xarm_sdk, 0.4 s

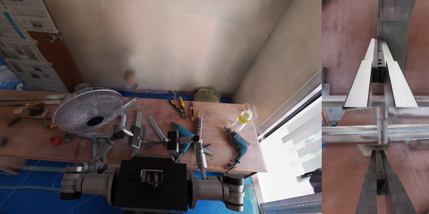R 358 10 73, 1 91 -41, 100 -1 -1, 0. L 369 83 37, 2 -57 -82, -100 -1 -1, 1. Camera -134 -24 1275, 57 1 -82, 5 -100 2
right.set_servo_cartesian([357.6, 10.3, 72.9, -178.1, -65.8, 87.4])
right.set_gripper_position(0)
left.set_servo_cartesian([369.4, 82.6, 37.1, -179.0, -35.0, -90.1])
left.set_gripper_position(10)

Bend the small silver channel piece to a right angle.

right.set_servo_cartesian([358.1, 34.9, 80.4, -178.9, -66.4, 88.2])
left.set_servo_cartesian([366.4, 80.9, 36.0, -179.1, -34.7, -90.5])
left.set_gripper_position(0)
